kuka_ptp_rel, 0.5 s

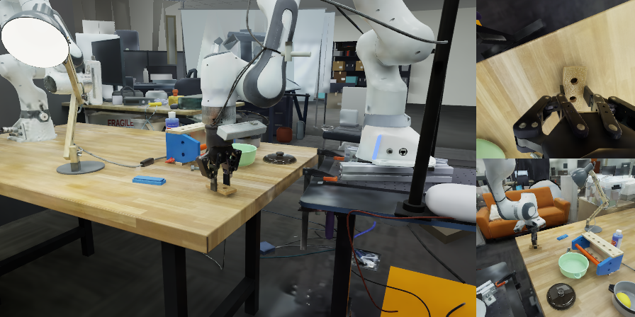R joints 37 29 2 -132 -3 161 66, 398 320 21, -1 -1 -100, 45 89 -1, 40. Camera 17 1148 328, 36 -90 -25, -93 -37 0

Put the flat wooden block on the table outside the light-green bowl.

GRIP(28.0)
